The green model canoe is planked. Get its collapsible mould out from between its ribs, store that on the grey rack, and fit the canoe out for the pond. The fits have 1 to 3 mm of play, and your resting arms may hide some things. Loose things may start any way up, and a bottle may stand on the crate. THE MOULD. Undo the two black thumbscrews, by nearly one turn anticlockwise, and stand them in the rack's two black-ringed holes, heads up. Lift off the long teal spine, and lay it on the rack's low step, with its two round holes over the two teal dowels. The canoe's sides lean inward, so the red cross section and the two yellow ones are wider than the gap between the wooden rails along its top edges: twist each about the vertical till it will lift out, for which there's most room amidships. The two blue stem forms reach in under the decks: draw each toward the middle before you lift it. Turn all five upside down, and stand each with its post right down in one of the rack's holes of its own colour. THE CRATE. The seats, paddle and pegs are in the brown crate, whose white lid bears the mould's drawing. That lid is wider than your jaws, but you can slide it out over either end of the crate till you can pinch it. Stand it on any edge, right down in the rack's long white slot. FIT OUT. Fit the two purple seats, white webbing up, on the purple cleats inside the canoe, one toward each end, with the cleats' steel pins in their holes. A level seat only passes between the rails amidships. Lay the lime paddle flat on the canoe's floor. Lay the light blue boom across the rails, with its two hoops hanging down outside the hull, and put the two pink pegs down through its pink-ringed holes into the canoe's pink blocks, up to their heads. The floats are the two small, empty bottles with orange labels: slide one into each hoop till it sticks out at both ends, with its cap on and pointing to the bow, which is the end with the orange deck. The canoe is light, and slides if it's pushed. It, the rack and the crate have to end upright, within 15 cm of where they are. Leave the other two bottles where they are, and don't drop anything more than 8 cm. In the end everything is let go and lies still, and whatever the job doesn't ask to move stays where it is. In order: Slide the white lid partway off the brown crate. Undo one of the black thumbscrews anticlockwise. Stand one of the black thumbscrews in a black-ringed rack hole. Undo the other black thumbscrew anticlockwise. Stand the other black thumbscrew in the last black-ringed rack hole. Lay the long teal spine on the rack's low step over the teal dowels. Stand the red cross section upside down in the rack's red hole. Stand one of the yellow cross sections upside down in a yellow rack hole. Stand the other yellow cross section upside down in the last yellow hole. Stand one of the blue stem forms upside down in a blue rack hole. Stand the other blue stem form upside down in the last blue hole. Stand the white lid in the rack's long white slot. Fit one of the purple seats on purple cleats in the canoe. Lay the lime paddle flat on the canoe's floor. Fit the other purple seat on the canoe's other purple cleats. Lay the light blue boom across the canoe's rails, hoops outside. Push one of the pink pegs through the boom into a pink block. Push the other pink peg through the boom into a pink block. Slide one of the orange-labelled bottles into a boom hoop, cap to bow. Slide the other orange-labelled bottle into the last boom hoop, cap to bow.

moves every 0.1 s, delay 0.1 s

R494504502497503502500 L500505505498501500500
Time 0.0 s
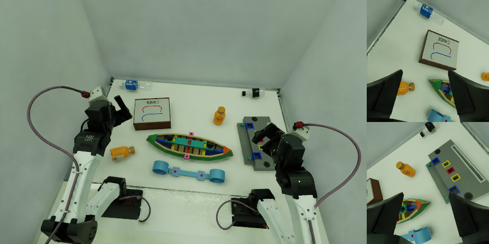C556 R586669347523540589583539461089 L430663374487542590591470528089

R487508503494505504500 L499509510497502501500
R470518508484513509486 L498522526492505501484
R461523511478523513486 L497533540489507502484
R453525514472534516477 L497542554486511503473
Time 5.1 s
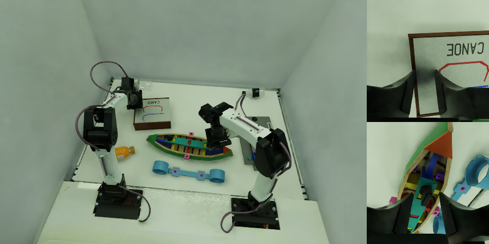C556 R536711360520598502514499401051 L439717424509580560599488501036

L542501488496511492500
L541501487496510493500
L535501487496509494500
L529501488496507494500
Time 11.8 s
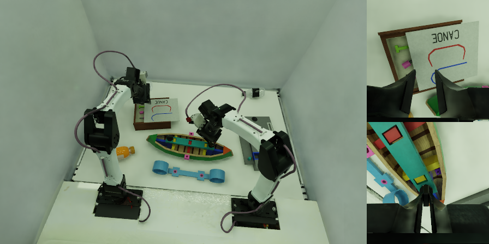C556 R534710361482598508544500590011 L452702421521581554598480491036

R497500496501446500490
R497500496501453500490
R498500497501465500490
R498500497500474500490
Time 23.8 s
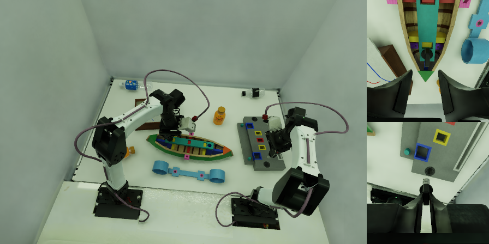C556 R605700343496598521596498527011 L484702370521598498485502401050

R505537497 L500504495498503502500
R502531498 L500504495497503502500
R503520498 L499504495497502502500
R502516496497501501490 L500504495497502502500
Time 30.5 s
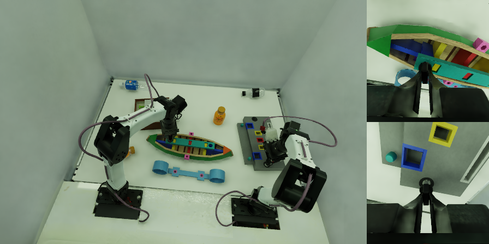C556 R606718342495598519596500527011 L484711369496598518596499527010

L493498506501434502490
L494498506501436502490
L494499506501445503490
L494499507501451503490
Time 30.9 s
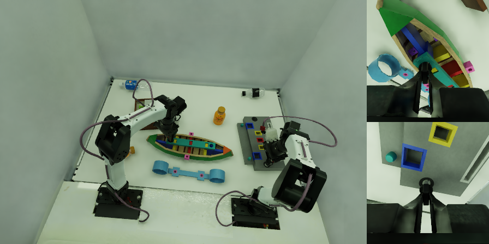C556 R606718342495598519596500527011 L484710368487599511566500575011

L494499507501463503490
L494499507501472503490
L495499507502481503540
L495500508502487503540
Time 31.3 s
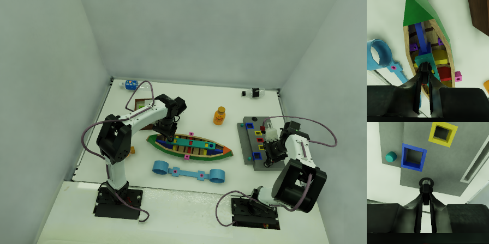C556 R606718342495598519596500527011 L484710368484598506538501593014

L495500508501491503539
L495500508501494503506
L495500508501495503500
L495500508501496503500
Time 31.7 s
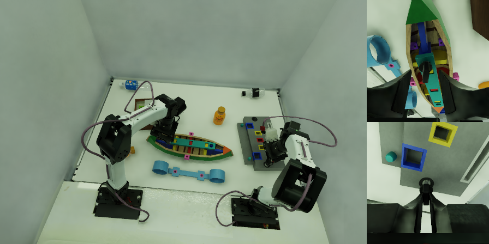C556 R606718342495598519596500527011 L484710368484599505534501594053

L495501507501497503500
L494501506501498503500
L494500505502505503500
L496500504502512502500
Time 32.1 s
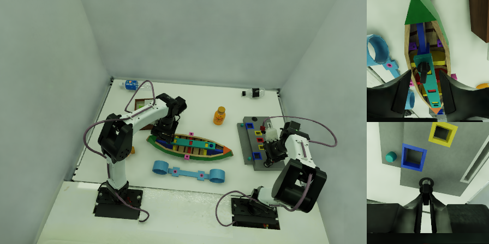C556 R606718342495598519596500527011 L483710369482598505531501595053

L499499504502532501500
L501499504501550500500
L503499505502567500500
L503499505502578499500
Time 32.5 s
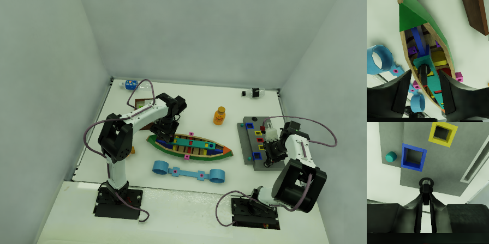C556 R606718342495598519596500527011 L483710370483598509554502584053

L503499505503584499500
L503498503503588499500
L506496503503590498500
L507496502503591497500
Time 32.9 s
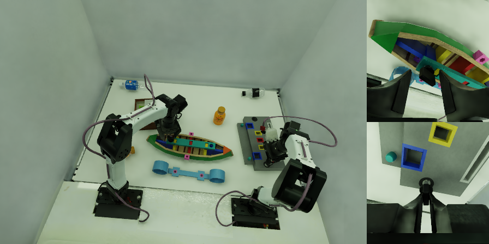C556 R606718342495598520596500527011 L483711370493598516598504519053

L509496501503593496500
L509497499502594496500
L509497498502595495500
L508497497502596496500
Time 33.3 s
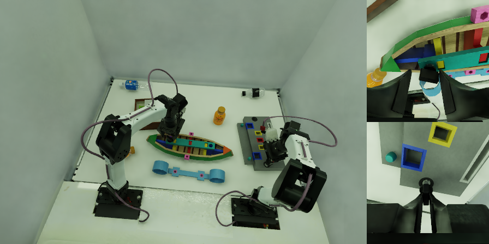C556 R606718342495598520596499527011 L484711371507599514584501445053

L508497496502595495500
L508497495502593495500
L507497494502583495500
L508497493501574495500
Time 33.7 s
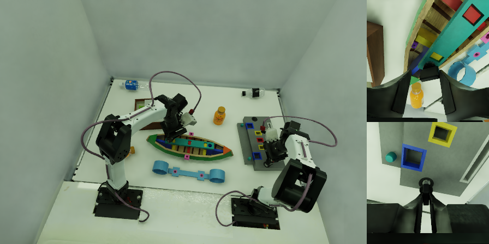C556 R606718342495598520596499527011 L483711371515599503522499402053

L510497494501557494500
L511496494500542494500
L512496495500528494500
L513496496500518494500
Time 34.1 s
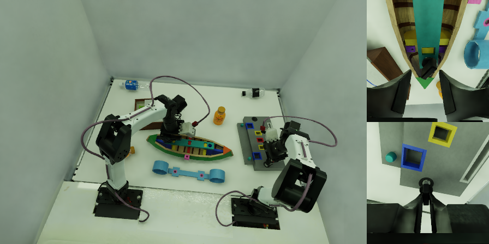C556 R606718342495598520596499527011 L482711370514599495480498402053

L514496497500512493500
L514496497500509493500
L514496497500508493500
L514496496500507494500
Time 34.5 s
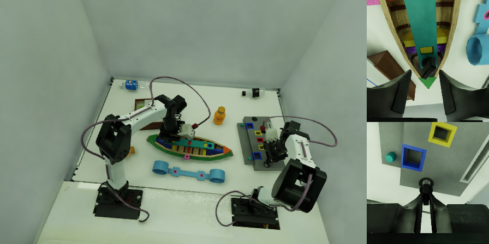C556 R606718342495598520596499527011 L483711370515599494474498403053

L512496497500505494500
L510496498500504496500
L506497499501502497500
L503497501
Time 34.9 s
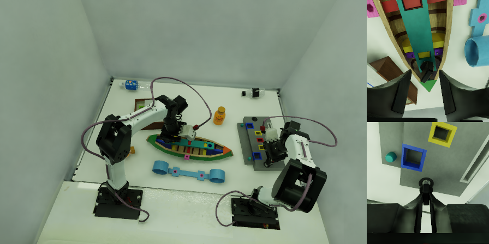C556 R606718342495598520596499527011 L485710369518598492470498405053

L501498501
L500498501
hold
hold
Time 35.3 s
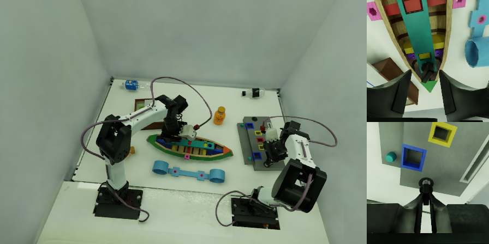C556 R606718342495598520596499527011 L486710369519598493469499405053

hold
L499502500
L498502499
L498503499
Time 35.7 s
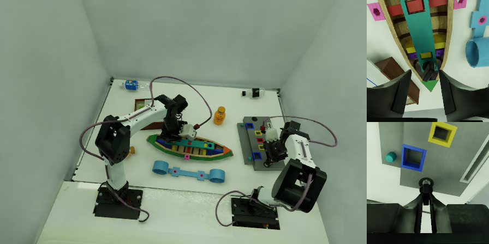C556 R606718342495598520596499527011 L486709369520598494469500405053

L498503499
L498503499
R500505500 L498502499499499501460
R500509500 L498502499499499501460
R500513500 L498502499499499501460
R499516499 L498502499499499501485
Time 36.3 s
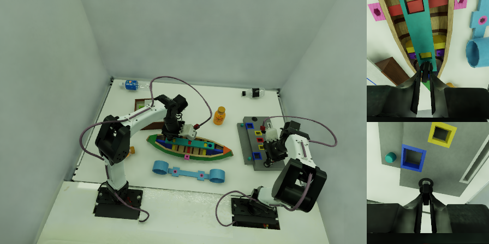C556 R606719342495598520596500527011 L486709369520598494469500405011

R499515499 L498502499499500501489
R499512499 L498502500499500501490
R499509499 L498502500500500501490
R499508498 L499502500
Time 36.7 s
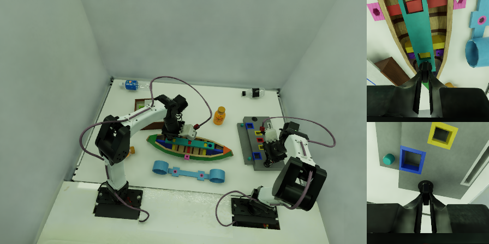C556 R606720342495598519596500527011 L486709369520598494469500405010

R499508498500500500530 L499502500
R499508498500500500530 L499502500
R499507499500500500527 L499502500
R498504497 L499502500
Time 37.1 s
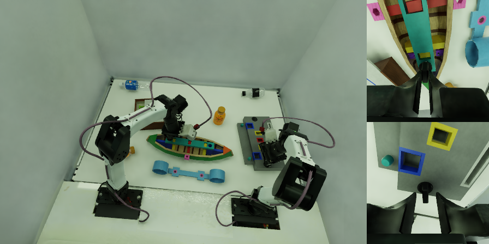C556 R606722342495598520596499527040 L486709369520598493469500405010

R498503497 L499502500
R498501497 L499502500
R499501498 L499502500
R499493498 L499502500500495500490
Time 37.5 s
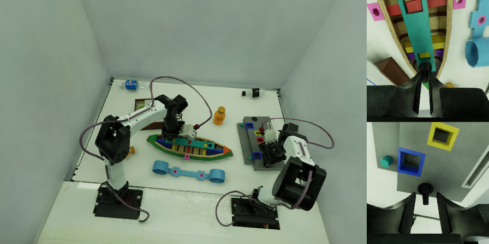C556 R606722342495598520596499527040 L486709369520598493469500405010

R499486498 L499502501500490500490
R499474498 L499502502499477500490
R500461500 L499501504499466500490
R501459502 L499501505500453500490
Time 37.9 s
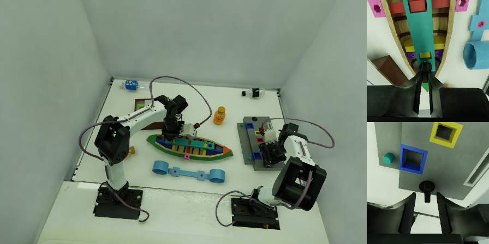C556 R606719341494598518596501527040 L486709369520598496483499401010

R500464501 L499501506500445500490
R498476497 L498500506500440499490
R498484496 L499500507500437499490
R499487498 L498500507500435499490
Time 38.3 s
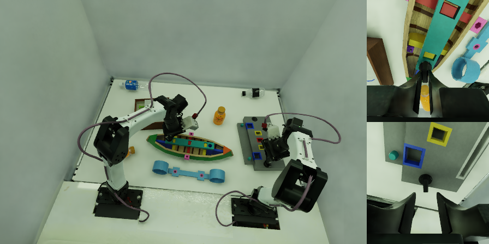C556 R606714342494598518596500527040 L486709369519598506532499405010

R500488501 L498500507500434499490
R501487503 L498500506500434498490
R501487503 L498500506501434498490
R501489503 L497500506501434498490
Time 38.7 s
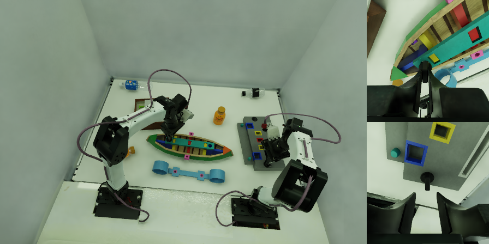C556 R606713341494598518596501527040 L485709369512598514575500433010

R501492501 L497500505501434498490
R500497500 L497500505500433498490
L497500505500433498490
L497500504500433498490
